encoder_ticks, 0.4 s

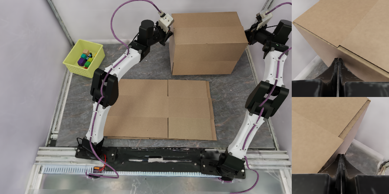R joints -18 135 131 -16 -53 -23, 630 -367 252, 77 60 -20, 63 -77 10, 0. L joints -24 130 117 5 19 11, 595 -8 254, 72 -68 -14, -69 -71 -15, 0. Camera -166 -6 977, 46 10 -88, 13 -99 -4
1848,3586,3535,1868,1444,1789,0,1779,3529,3378,2104,2268,2178,0

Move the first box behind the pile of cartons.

1864,3614,3583,1848,1380,1789,0,1753,3554,3403,2126,2293,2167,0
